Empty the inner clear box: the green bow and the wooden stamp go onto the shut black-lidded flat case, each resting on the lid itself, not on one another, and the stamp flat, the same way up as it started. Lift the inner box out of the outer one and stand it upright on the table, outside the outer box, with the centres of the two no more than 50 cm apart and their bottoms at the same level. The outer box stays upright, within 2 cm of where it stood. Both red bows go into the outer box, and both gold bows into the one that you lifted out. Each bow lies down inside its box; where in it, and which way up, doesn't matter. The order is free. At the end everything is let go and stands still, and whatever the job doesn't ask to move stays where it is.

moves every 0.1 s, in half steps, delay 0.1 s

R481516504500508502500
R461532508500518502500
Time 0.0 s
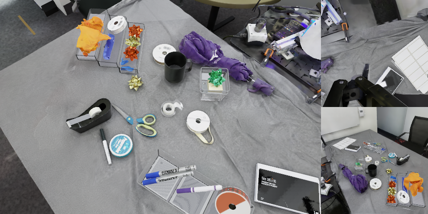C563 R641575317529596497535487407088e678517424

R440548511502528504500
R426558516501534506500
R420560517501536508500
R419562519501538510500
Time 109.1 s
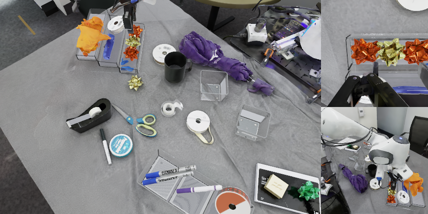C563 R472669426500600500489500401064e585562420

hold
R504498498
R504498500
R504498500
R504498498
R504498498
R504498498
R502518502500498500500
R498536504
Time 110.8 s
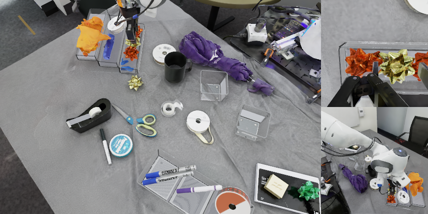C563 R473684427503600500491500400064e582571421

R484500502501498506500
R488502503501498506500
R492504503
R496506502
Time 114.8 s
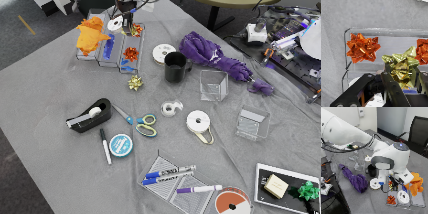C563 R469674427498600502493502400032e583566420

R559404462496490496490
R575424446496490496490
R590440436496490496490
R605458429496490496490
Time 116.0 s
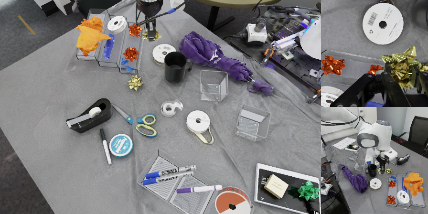C563 R494660402501600501510501400032e599539412

R608486432
R608486432498498502490
R606488431498498502490
R606488431500498502490
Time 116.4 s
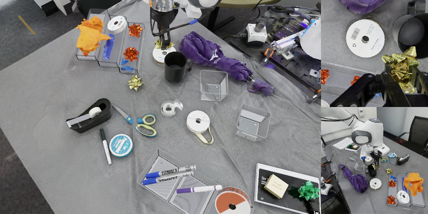C563 R505660392501600501514501401032e606534409

R606488433500498502490
R606488433500496504490
R604488435
R604488437500496504490
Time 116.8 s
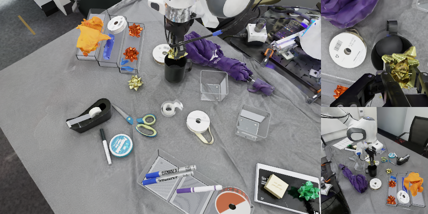C563 R516660381501600501519501402032e611529406

R603488439
R603490441500496502490
R603490441498498502490
R601490441498498504490
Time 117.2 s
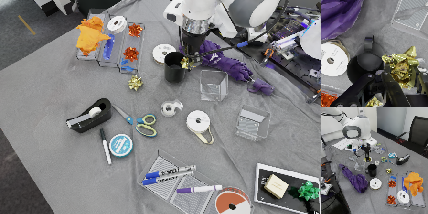C563 R527660371502600501523501403032e617525403

R601490441498498504490
R601490441500498504490
R601490441500498504490
R601490441500498504490
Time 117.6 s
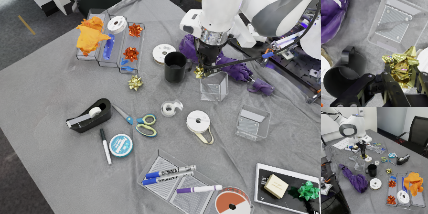C563 R538660361501600501527501404032e622523401

R601490443498498504490
R599490445498498502490
R599490447498498502490
R597490446500498504490
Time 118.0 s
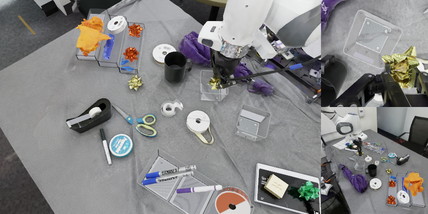C563 R550660351502600501532500405032e627521398

R597492446500498504490
R596494448500498504490
R596494450
R594498450498500504490
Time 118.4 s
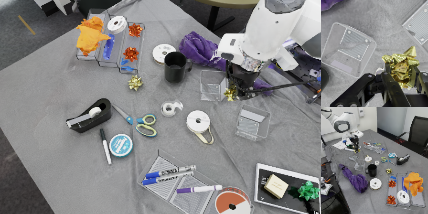C563 R561660341501600501536501407032e631520396

R592502452498500504490
R572500472
R565510479500500502490
R556514484500500502490
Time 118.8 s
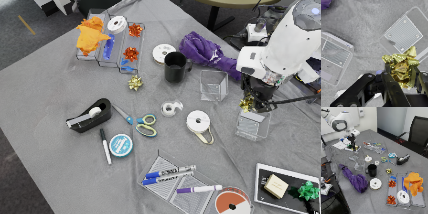C563 R570661333501600501539500408032e634519394

R552520484500500504490
R544518489
R535524496500500504490
R528528501
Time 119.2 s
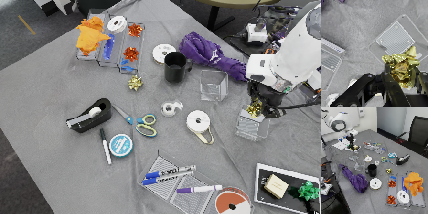C563 R575663329501600500540500409032e634519393

R524530503
R522530504500502502490
R522530502
R522528504
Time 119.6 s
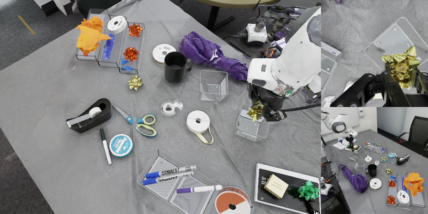C563 R576666329501600501542500409032e632520392

R520526504500502502490
R520522504
R517516506
R515510506
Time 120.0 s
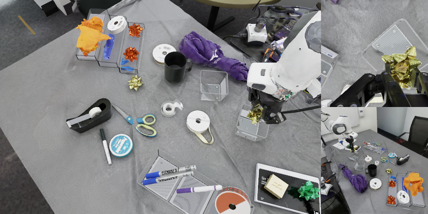C563 R577669328501600501542500409032e630521391

R513506508
R513502508
R513502508
R513502508
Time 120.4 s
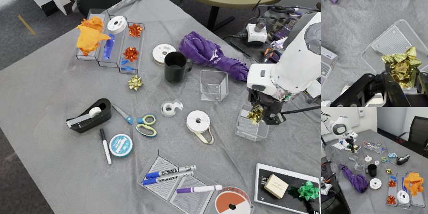C563 R577670328501600501542500409032e629522391

R513502508
R509500509
R505498507
R501494506
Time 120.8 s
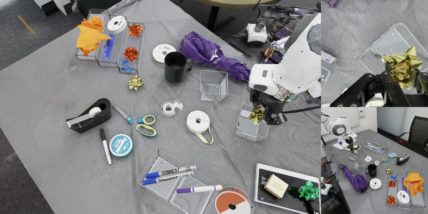C563 R578671329500600500541500409032e629522391

R500492504
R500492502
R500494502
hold
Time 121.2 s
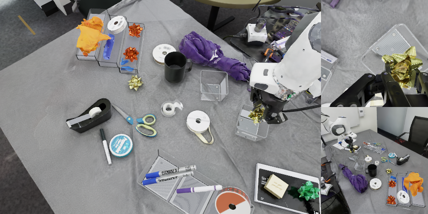C563 R578670329499600500541500409032e630521391

hold
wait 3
R500518498
R498536496
R499554492500502498490
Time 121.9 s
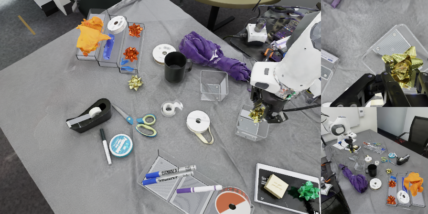C563 R578670330499600501541501409032e630522391

R497568488
R498558486
R496556485
R492550485
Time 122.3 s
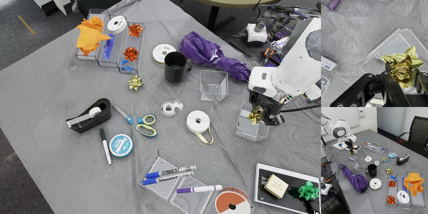C563 R580677331500600501540502408032e626524389

R490546483498502500490
R490538483
R490536483
R490534485
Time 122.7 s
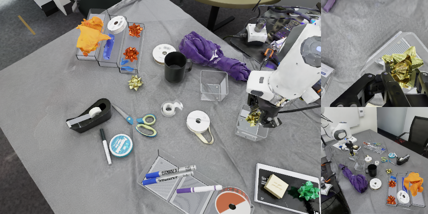C563 R580681331499600501539502408032e623526387

R490534485
R491534487
R491534487
R492534485
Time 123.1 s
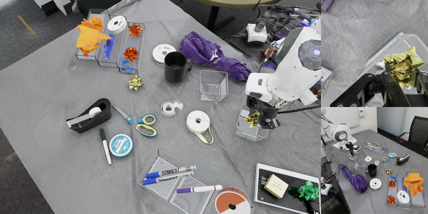C563 R580684331499600501539502408032e621527386

R492528485498500498540
R490522485498500498540
R490518485498500498540
R490516485498500500531
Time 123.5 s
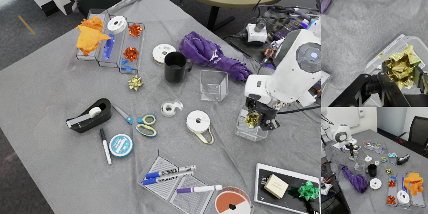C563 R580686331500600501539502408050e620528385

R489514487498500500521
R489514487498500500512
R491514489
R495512491
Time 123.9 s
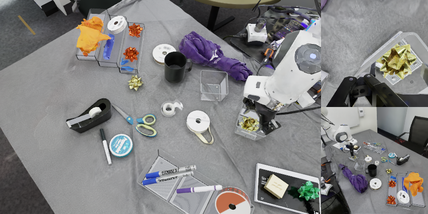C563 R579686330500600501539501408071e619529384

R497508494
R498502498
hold
R500496500
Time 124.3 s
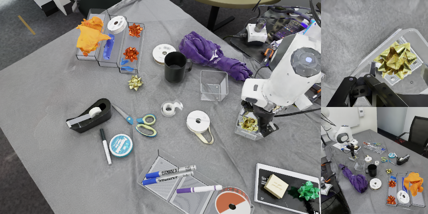C563 R579688329500600501539500408071e617530383

R502496502
R502496502
R502496502
R502496502
R502496502
R502496502
R502496502
R502496502
R500496504
R502496504
R502496504
R502498502
R504498504
R504500504
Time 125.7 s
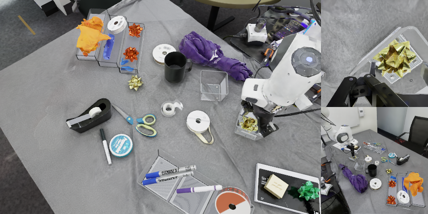C563 R578687329499600500539501408071e618530384

R504500502
hold
hold
hold
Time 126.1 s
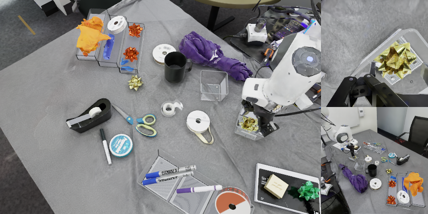C563 R579687329500600501539501408071e619529384

hold
R506484505
R509468509
R511442509
R511424509
R507406511
R500398514
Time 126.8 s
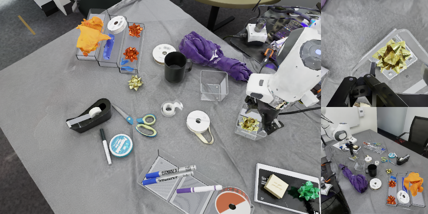C563 R580679329499600500538500408071e624525387

R488400521502502496500
R477406526502504496500
R459430544500506496500
R447454556500506496500
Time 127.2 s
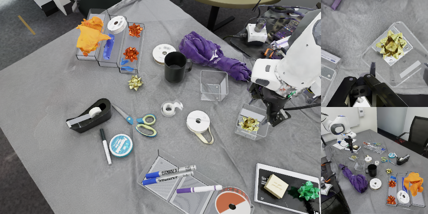C563 R576665331498600500535501406071e633520393

R438476566500504496500
R436492571501504494500
R434500571501502494500
R432500567499502494500
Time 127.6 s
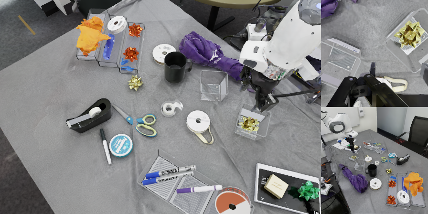C563 R567662341497600501531502405071e636518396

R430500565499504494500
R427502560499504494500
R425504560499504494505
R425506558499504494505
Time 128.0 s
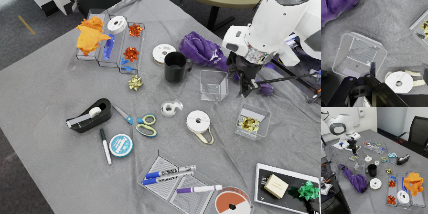C563 R557661353497600501528502404072e634518399

R423510558499504492505
R421514558499504492500
R419514557499504492500
R419516559497504492500
